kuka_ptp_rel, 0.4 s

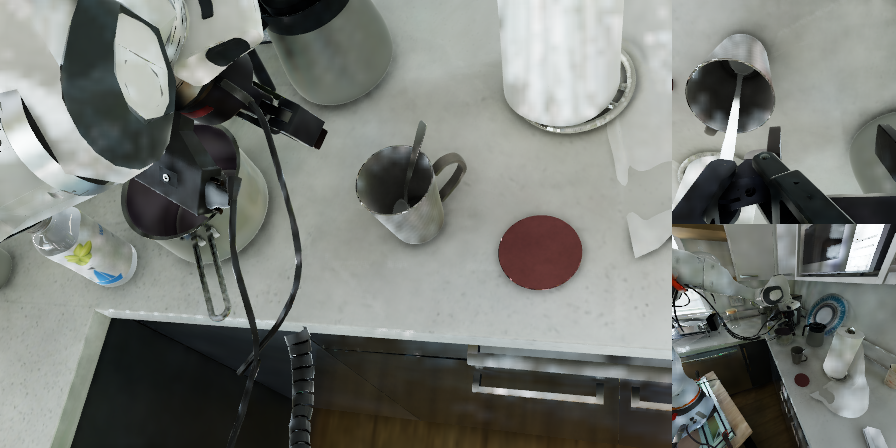R joints -2 6 -15 -105 -10 124 42, 616 -213 196, 16 -22 -96, 81 59 0, 64. Camera 168 -322 701, 53 17 -83, -28 -89 -35

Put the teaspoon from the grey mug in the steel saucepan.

PTP_REL {A1 -2.92, A2 -2.18, A3 -2.29, A4 -1.09, A5 -1.69, A6 -0.24, A7 1.15}
GRIP(64.5)
